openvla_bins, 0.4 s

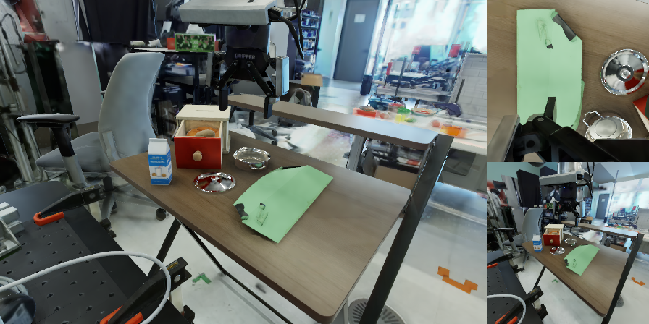R 2 -89 490, -4 90 43, -88 -23 41, 89. Camera 302, 4 -91 -41

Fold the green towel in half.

done
